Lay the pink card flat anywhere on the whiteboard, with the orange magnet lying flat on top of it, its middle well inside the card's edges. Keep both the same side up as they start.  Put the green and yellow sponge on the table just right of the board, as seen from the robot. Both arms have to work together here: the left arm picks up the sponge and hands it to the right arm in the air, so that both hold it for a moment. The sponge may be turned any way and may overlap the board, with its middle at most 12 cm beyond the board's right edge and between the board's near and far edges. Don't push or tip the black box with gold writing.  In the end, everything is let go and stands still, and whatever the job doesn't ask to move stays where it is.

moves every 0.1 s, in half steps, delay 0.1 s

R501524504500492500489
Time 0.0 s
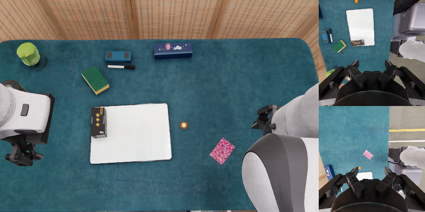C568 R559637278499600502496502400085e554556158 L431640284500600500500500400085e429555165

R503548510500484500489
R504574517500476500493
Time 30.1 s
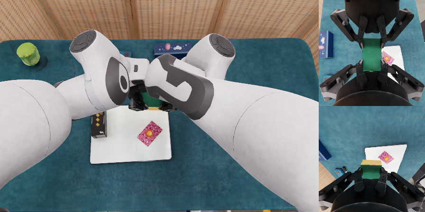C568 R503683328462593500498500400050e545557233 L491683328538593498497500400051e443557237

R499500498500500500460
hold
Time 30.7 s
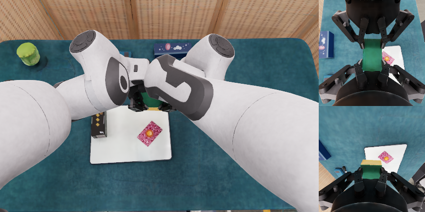C568 R503683327462593500498499400050e545557233 L491683329538593499497500400067e443557237

R502498503 L499502498500500500518
R501498504 L499502498500500500510
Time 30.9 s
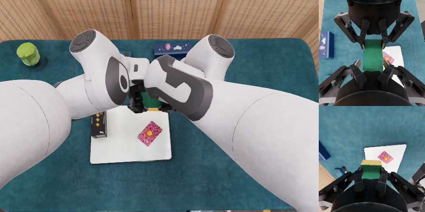C568 R503683327462593500498499400050e545557233 L491683329538593499497500400084e443557237

hold
hold
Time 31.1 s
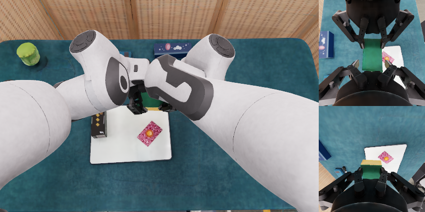C568 R503683328462593501498500400050e545557233 L491683328538593499497500400085e443557237

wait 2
R511506495 L483488500
R523508488 L464476501
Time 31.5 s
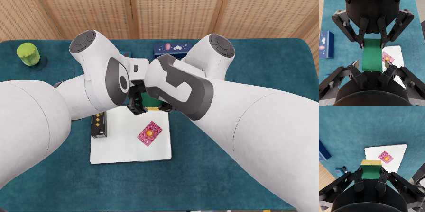C568 R503683328462593500498499400050e546557233 L490683329538593499497500400085e442556236

R539514482 L446462500
R542512480 L443460499
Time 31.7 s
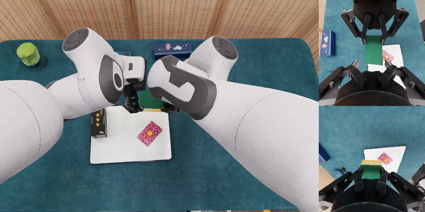C568 R507685326462593500498499400050e546557233 L484679329538592499497501400085e440555234

R553518472 L440458499
R568522464 L434454498
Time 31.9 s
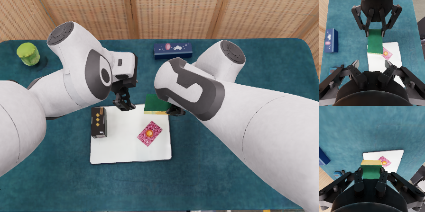C568 R512686324462592500498499400050e548556232 L479675329538592499497501400085e438553231

R589530456 L440458499
R598534452 L452466498
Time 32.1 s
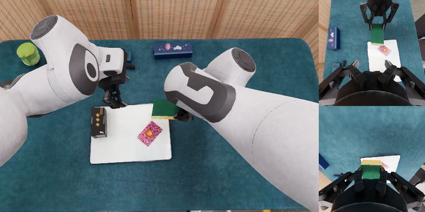C568 R521689319462593500498499400050e550555231 L472670329538592500497501400085e436552228

R591548455 L467478499
R581558459 L468480500
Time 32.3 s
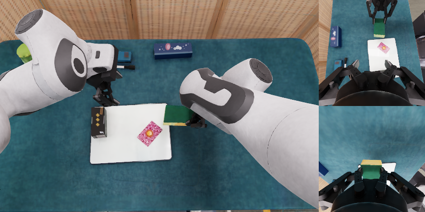C568 R531694314462592500498499400050e552555231 L468668329538592499497501400085e435551226

R550566474 L480486500
R530568486 L494494499
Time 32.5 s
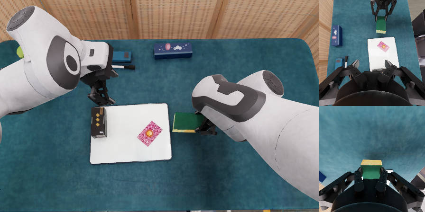C568 R538701311462592500498499400050e553557233 L465665329538592499497501400085e434551225

R506552498 L503502498
R500536503
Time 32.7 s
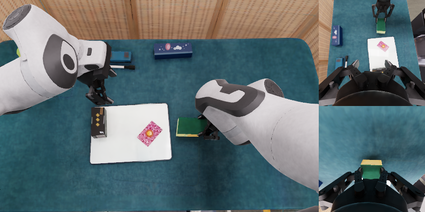C568 R539707310462593500498499400050e554559237 L466666329538592499496500400085e434551225

R500520503
R501518502
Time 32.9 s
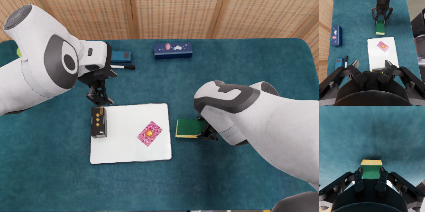C568 R539709310462592500498499400050e554560240 L466666329538592499497500400085e434551225

R501512502
R500504503
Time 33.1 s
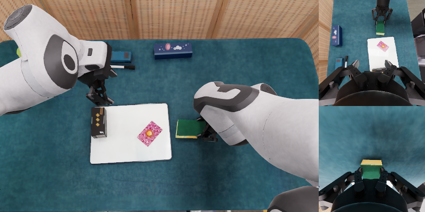C568 R539711310462592500498499400050e554561241 L466666329538593499497500400085e434551225

hold
hold
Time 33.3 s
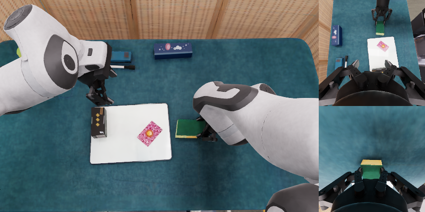C568 R539711310462592500498499400050e554561241 L466666329538593499497500400085e434551225

hold
R502500499500500500535
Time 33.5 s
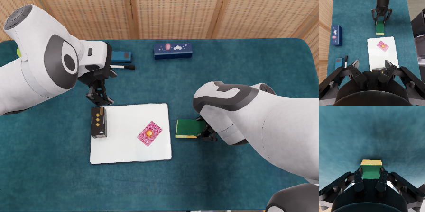C568 R539711310462592500498499400050e554561241 L466666329538593499497500400085e434551225

R502498499500500500535
R502496499500500500535
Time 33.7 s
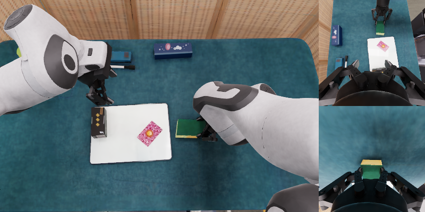C568 R539711310462592500498499400058e554561241 L466666329538593499497500400085e434551225

R500496500500500500527
R507480500500500500518
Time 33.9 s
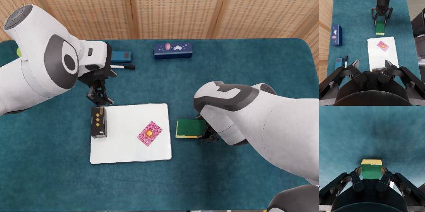C568 R539710310462592501498500400076e554561240 L466666329538593499497500400085e434551225

R514464500500500500509
R525442497
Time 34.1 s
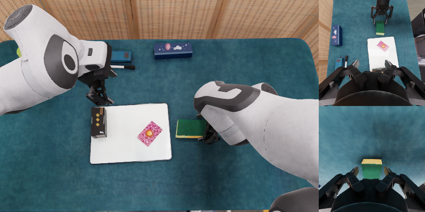C568 R540707311462593501498500400085e554559238 L466666329538593499497500400085e434551225

R528434495
R531430495
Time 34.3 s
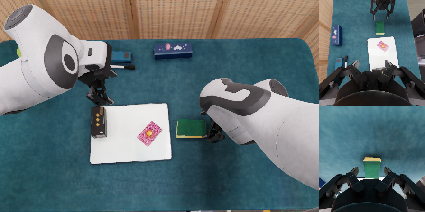C568 R543700311462592502498501400085e555556232 L466666329538593499497500400085e434551225

R530426498
R529434496
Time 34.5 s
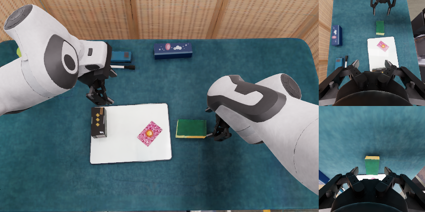C568 R546692311462592502498501400085e556553226 L466666329538593499497500400085e434551225

R527444496
R514472495
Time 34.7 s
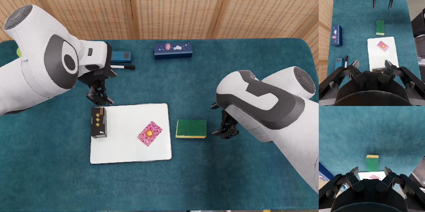C568 R549686311462592501498501400085e557551222 L466666329538593499497500400085e434551225

R503492498
R499506498
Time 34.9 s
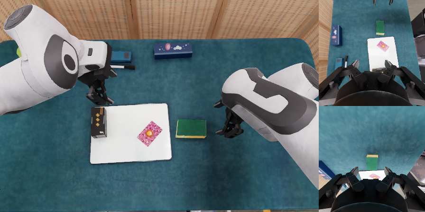C568 R549685310462592501498500400085e557551220 L466666329538593499497500400085e434551225

R500504500
hold
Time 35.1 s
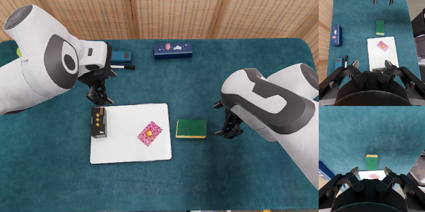C568 R549685310462592501498500400085e557551221 L466666329538593499497500400085e434551225

hold
hold
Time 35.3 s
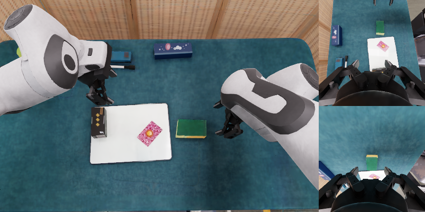C568 R549685310462592501498500400085e557551221 L466666329538593499497500400085e434551225

hold
hold
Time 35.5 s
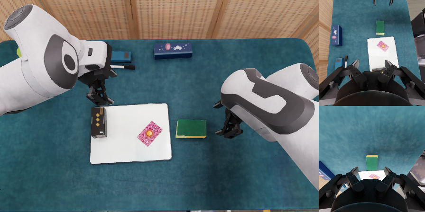C568 R549685310462592501498500400085e557551221 L466666329538593499497500400085e434551225

hold
hold
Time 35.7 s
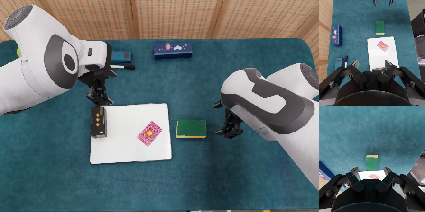C568 R549685310462592501498500400085e557551221 L466666329538593499497500400085e434551225

hold
hold
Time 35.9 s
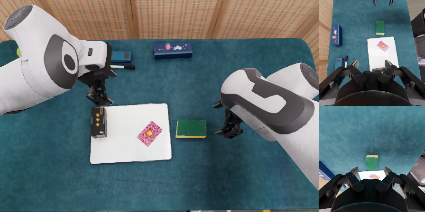C568 R549685310462592501498500400085e557551221 L466666329538593499497500400085e434551225

hold
hold
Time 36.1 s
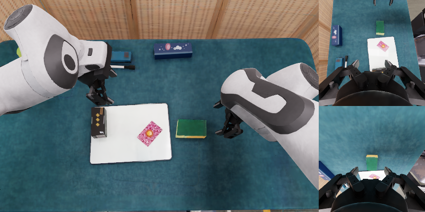C568 R549685310462592501498500400085e557551221 L466666329538593499497500400085e434551225

hold
hold
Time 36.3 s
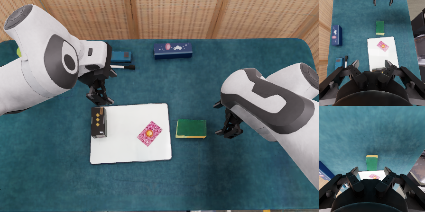C568 R549685310462592501498500400085e557551221 L466666329538593499497500400085e434551225

done
